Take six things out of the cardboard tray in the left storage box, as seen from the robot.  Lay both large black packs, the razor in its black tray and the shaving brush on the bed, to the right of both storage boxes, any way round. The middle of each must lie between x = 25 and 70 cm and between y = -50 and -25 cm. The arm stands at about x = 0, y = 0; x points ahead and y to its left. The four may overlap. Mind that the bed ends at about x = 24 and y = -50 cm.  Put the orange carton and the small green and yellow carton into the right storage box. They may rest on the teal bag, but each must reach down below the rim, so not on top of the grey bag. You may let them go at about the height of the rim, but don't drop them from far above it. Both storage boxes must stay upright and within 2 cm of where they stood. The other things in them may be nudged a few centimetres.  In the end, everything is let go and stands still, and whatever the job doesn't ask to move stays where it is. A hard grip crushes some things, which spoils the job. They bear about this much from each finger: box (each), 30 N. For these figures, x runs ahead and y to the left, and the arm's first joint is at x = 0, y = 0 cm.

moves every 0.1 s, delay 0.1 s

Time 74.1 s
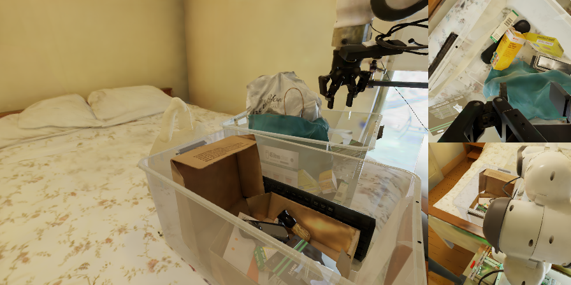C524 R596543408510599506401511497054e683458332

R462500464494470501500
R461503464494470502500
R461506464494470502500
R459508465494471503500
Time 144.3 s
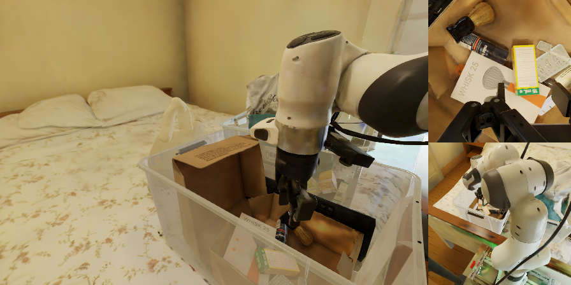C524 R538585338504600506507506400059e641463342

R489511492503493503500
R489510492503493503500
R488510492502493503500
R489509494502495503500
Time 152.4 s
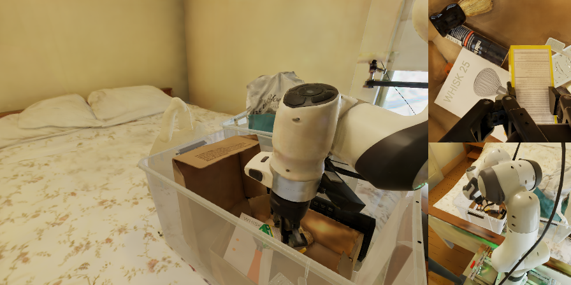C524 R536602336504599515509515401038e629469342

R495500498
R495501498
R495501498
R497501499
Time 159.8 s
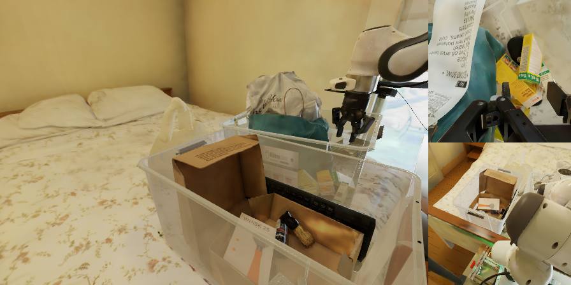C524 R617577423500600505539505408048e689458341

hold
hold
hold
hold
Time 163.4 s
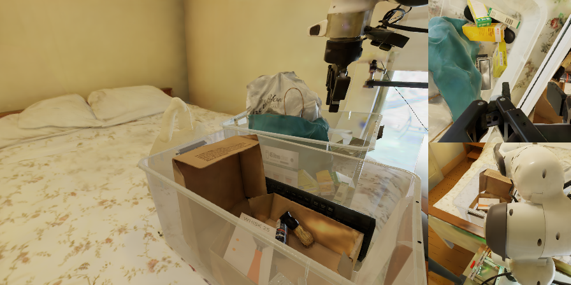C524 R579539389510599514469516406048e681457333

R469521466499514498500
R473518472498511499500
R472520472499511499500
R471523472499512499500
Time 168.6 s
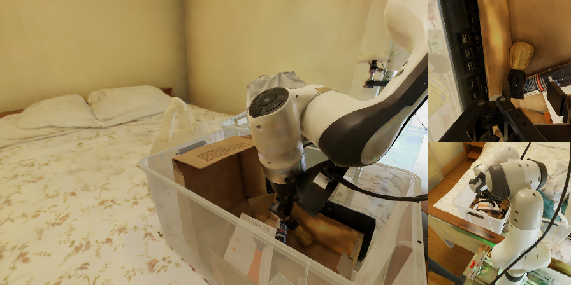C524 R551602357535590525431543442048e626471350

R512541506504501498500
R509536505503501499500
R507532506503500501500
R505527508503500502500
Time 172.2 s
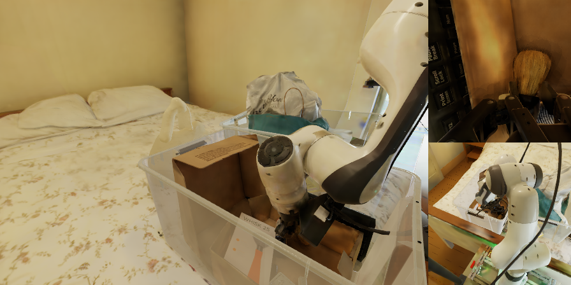C524 R558622363536588530431547445033e618478352

R499505498499499499468
R499505498499499499468
R499505498
R499505498
R499505498
R499505498
R494495496
R489485494499499500490
R486470490497499503490
R482454486495499505490
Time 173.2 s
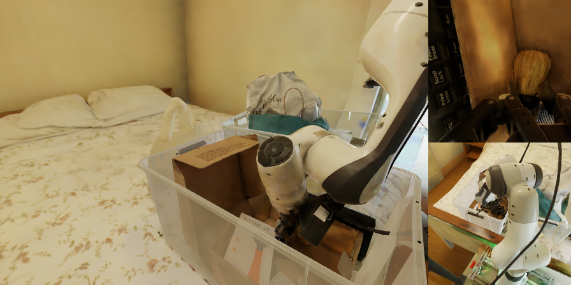C524 R558621363536588530431547445032e619477351

R480437480491499510469
R479425476488499513470
R488438481490500510470
R498455488493500506490
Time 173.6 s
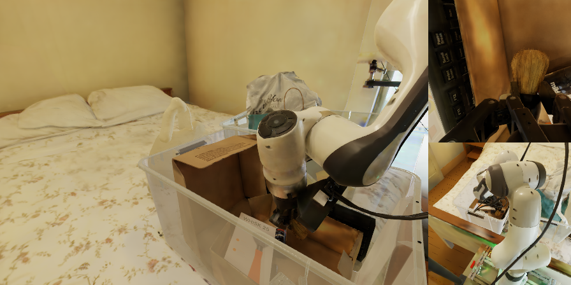C524 R551610359527593525427537442031e624472350

R505475491495500503490
R505487491496500501490
R504491491496500500490
R502490492497500500490
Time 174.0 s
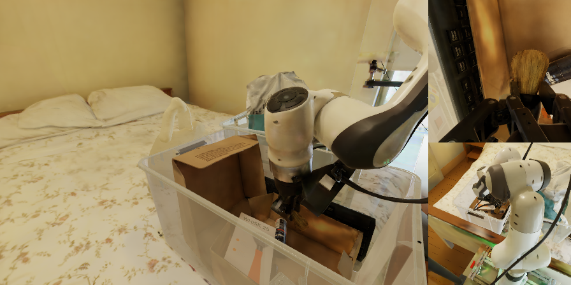C524 R551604358524594523426533441031e631468349

R501489494
R501489496
R502492498
R503496500
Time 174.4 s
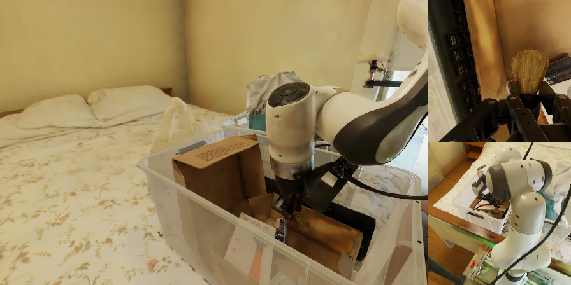C524 R550601356522595520426530440031e632467349

R503499501
R503501501
R502501501
hold
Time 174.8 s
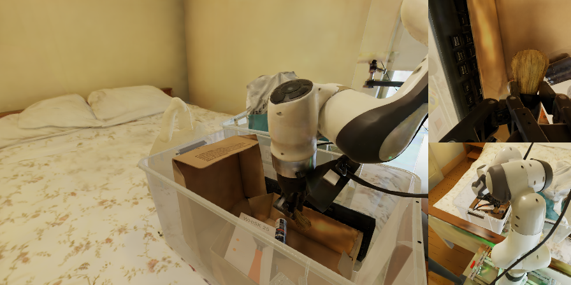C524 R551601356523595520426530440031e633467348

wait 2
R498500500
R498500500
R497500500
R497500500
R490477502499500502490
R483453504499501504490
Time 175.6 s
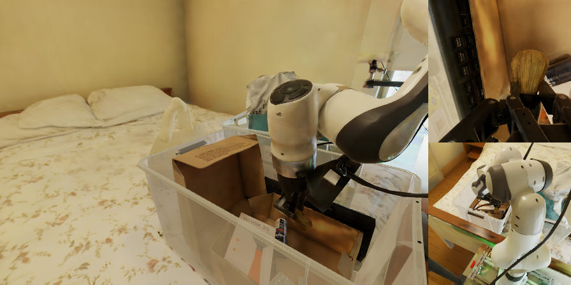C524 R551600356523595520426531440031e633466348

R482431507499502504490
R484418509499503504490
R491414512499504504490
R496416514498504503490
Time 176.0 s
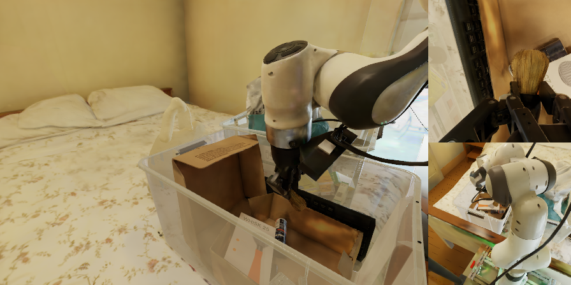C524 R546582358521596519424528442031e639464346

R502421519497504502490
R506425523497505501490
R511430529497505501490
R514434533497506500490
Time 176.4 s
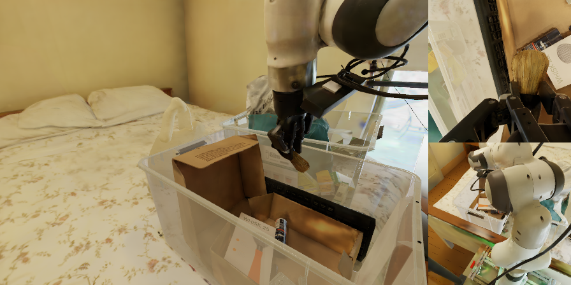C524 R546557364520597516421526445031e648460344

R519439539497506500490
R522443543497507500490
R526449548497507499490
R530453551498507499490
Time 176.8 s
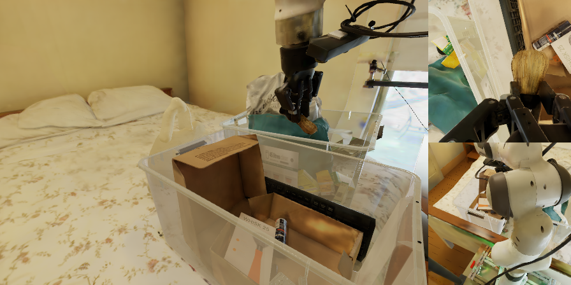C524 R553538375522597512418525449030e655458343

R528464548498506499490
R526473544498506500490
R524479540498505500490
R516487528499504500490
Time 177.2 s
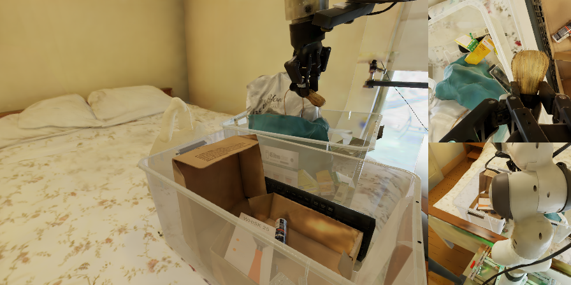C524 R562527389524597509415526453030e659458344

R517488529499504500490
R519489531499504499490
R523487537500504499490
R518489533500503500490
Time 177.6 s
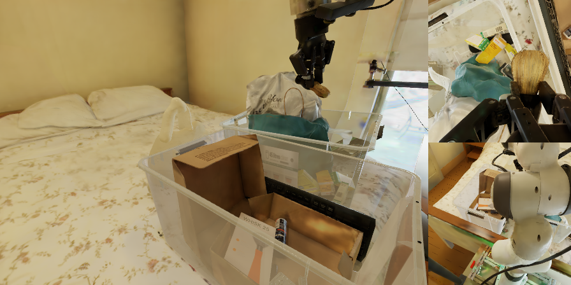C524 R569523397526596506414526456030e660457344

R520490535501503500490
R522490538501504499490
R525490542501504499490
R520491537502503499490
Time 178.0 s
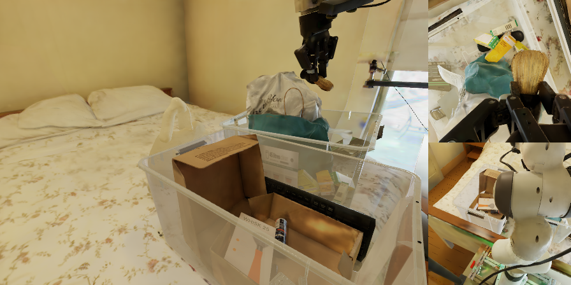C524 R575521406526597504413525458030e661457346

R521491539503503499490
R523492541503504498490
R526492546503504498490
R522493540503503498490
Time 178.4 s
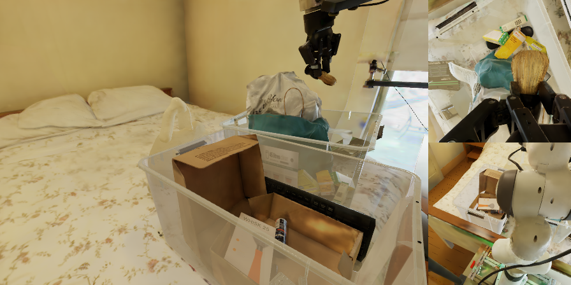C524 R581518415526597502411525461030e662457347

R522494542503504498490
R522495543503504497490
R524495548503504497490
R519497542502504497490
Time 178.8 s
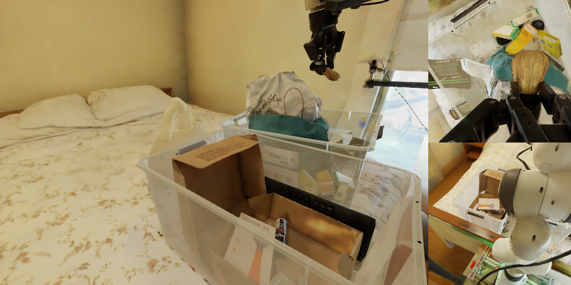C524 R589516424526596501410525464030e662457348

R520498544502504497490
R521499546503505496490
R524498550503505496490
R520499544503504496490
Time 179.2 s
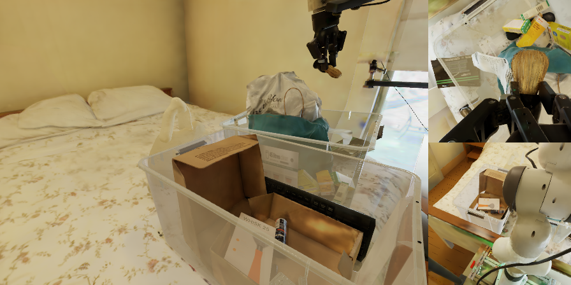C524 R595516434527596500409526468030e661458351

R521499545502505496490
R522500547503505496490
R525501551503506496490
R521501544503505496490
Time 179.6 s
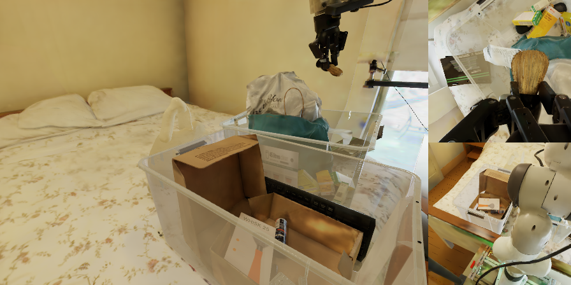C524 R602516444528596499408527473030e660459355

R522502545503506496490
R523503547503506496490
R526504551503507495490
R522504545503506495490
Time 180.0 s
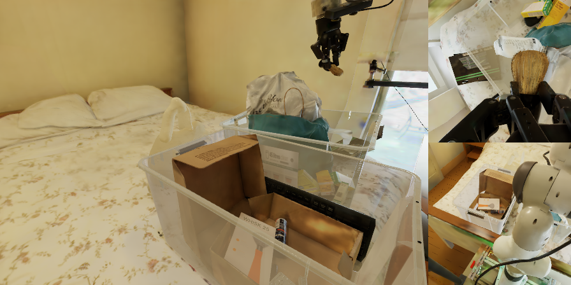C524 R609517454529596497407528478030e658460360

R523506546503506495490
R523508546503507495490
R526509550503508494490
R523508544503507495490
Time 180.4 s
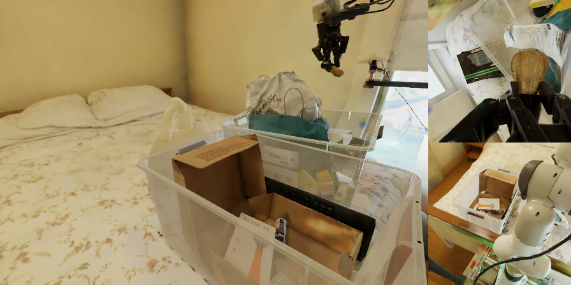C524 R616519463531595495406530485030e655462365

R523510545504508494490
R524513545504508494490
R526515548504510494490
R522513543504509494490
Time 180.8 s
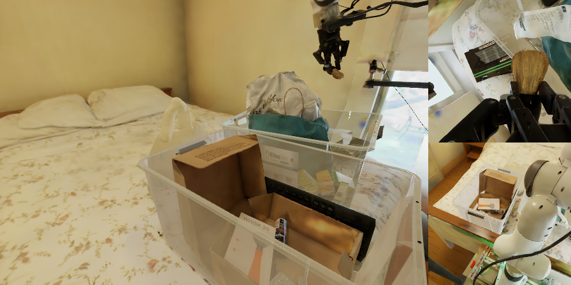C524 R622523473533594493406532492030e653465372

R522517544505510494490
R522521543505511494490
R523525545506513494490
R519521540506511495490
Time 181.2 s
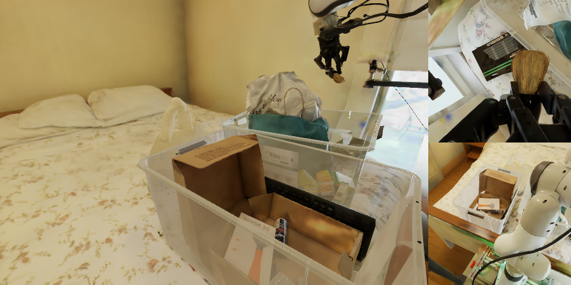C524 R629528481535593490406535500030e651469378

R518525540507511495490
R517529539507512496490
R519534540507513496490
R516529535507511497490
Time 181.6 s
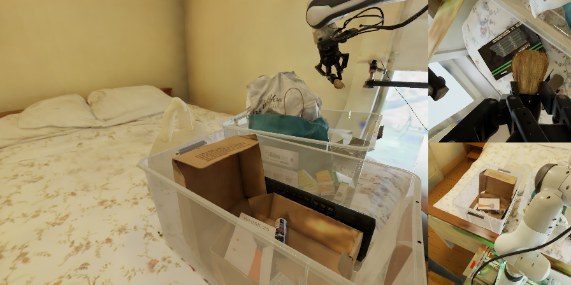C524 R635536488538592488408539510030e649473385

R515532533507512498490
R514535531507512499490
R515539531507513500490
R512533528506511500490
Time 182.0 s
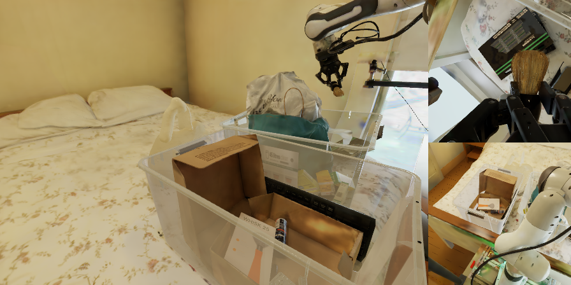C524 R641545493538591485411541519030e648477390

R513537526506511500490
R512540525507512501490
R512544524507512501490
R510535520507510500490
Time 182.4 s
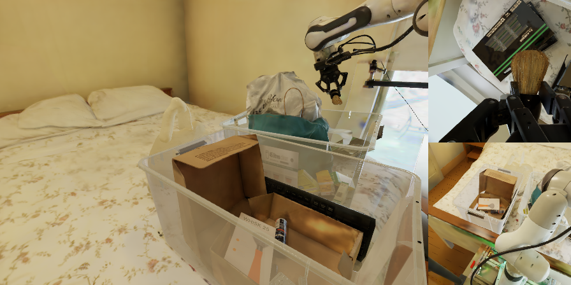C524 R644556498536592483413539529030e649481394

R511537517506510501490
R510540516507510502490
R510542515507510503490
R511547514506511503490
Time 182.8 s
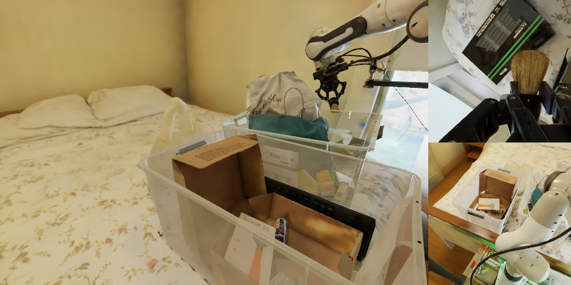C524 R646567500532593483414537537030e649483397

R511550513506511504490
R510545512506510503490
R509546512506510504490
R508546511506511504490
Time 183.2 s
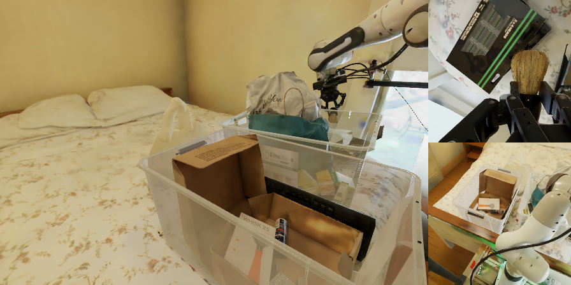C524 R648580502526595482416532544030e650486399

R506539510506509503490
R506542510506509504490
R505544509506510505490
R505535508506508503490
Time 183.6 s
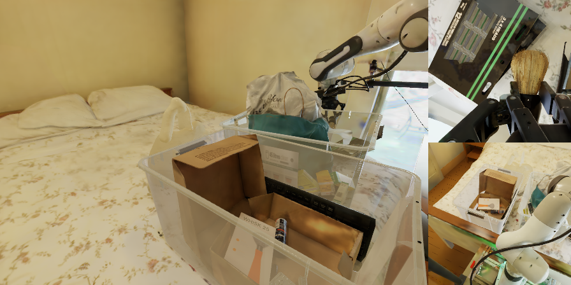C524 R649592503520596482418527551030e650488402

R505538508506509504490
R503540509506509505490
R502532508506508504490
R503532508506507504490
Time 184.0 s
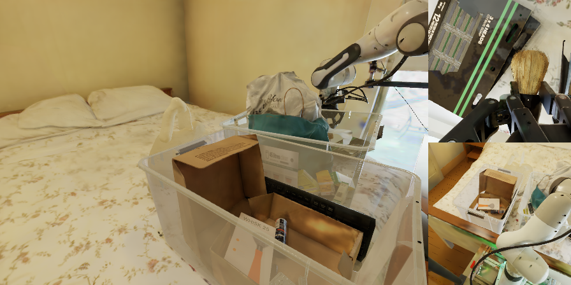C524 R650602503514598483420521557030e651491404

R502530509506507504490
R501528509505507504490
R502522508505506503490
R502520508505505502490
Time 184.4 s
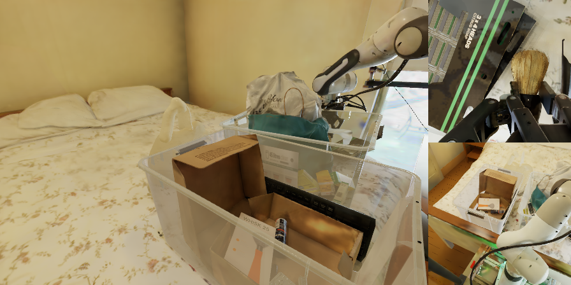C524 R649610504509598484422516561030e652493406

R502518508505505502490
R502517508505505502490
R503516508504505502490
R503515507504504502490
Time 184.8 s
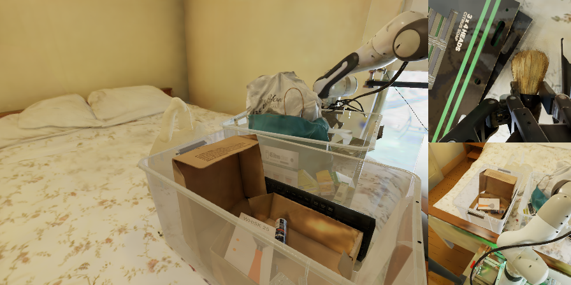C524 R649614504505599486423513563030e652494407

R503515508504504502490
R503515508505504502490
R503514507504503501490
R504511506504503500490
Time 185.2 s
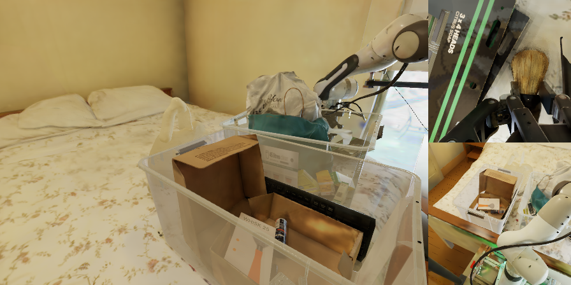C524 R649617505503599486425511565030e653495408

R504508506504502500490
R503506506504502500514
R503506506504502500512
R503506506504502500512
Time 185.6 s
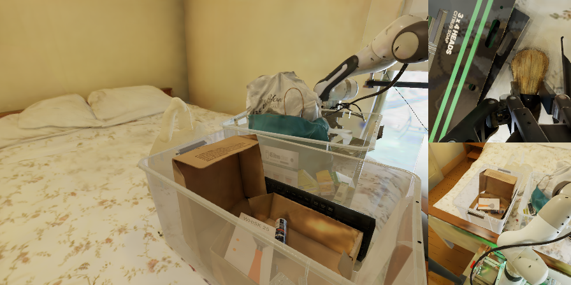C524 R649617505502599487425511565033e653495408

R503506505503502500506
R503504502
R501502502
hold
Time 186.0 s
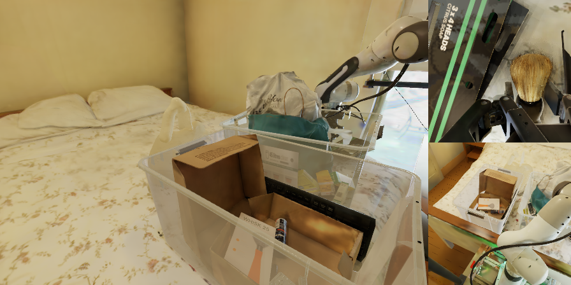C524 R650619506502599490426508566042e653495408

hold
hold
hold
hold
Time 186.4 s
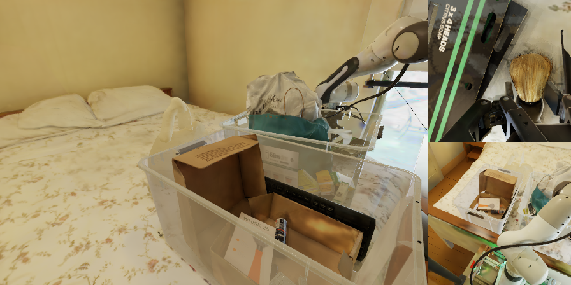C524 R650619506502599490426508567042e653495408

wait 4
R500488502
R500476503
R500461502501500498500
R501449498501500497500
R503438493500499494500
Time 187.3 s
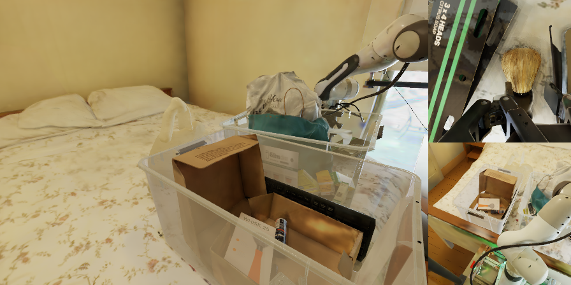C524 R649614509501600493427506568042e653494407

R505432490500499491500
R507431487499499489500
R508432485499499487500
R509452485499499489500
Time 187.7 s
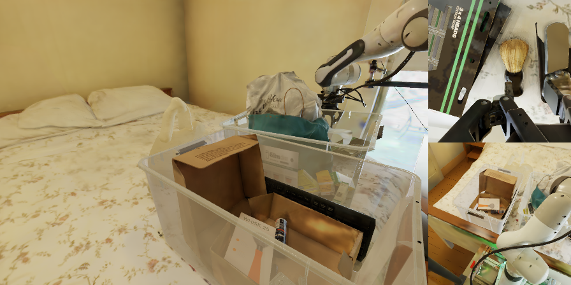C524 R648596510507600495427508567042e653487402

R509472487498499492500
R510488488498500495500
R512497489497500495500
R512499489497500496500
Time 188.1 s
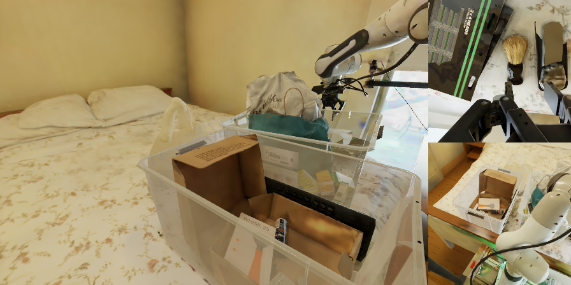C524 R647587509511599496427510567042e652483398

R510498489497500496500
R507498491498500497500
R503497493
R501497495
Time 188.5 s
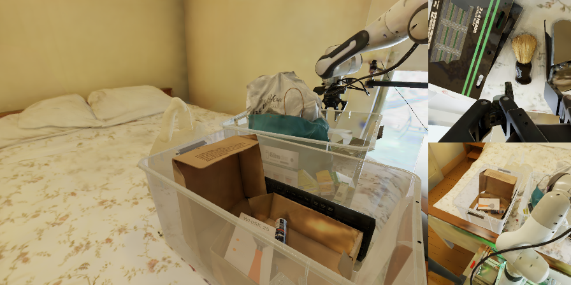C524 R650587508514599494427514567042e652483398

R500497497
R500497498
hold
hold
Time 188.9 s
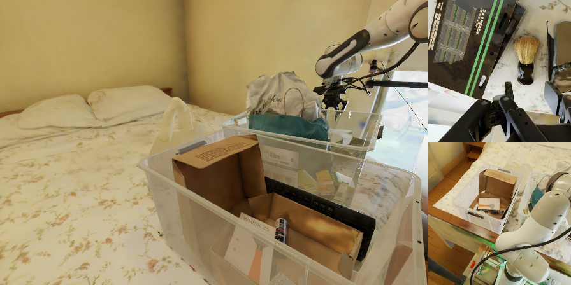C524 R650586507515599494427515567042e651483397

hold
hold
hold
hold
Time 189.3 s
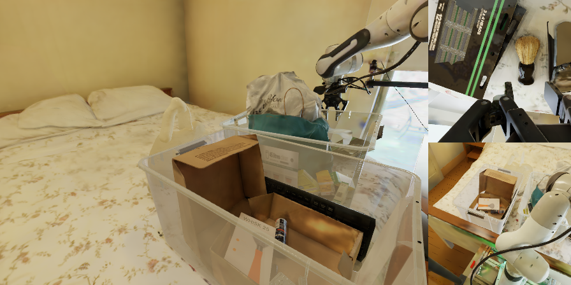C524 R650586506514599494427515567042e652482397

hold
hold
hold
hold
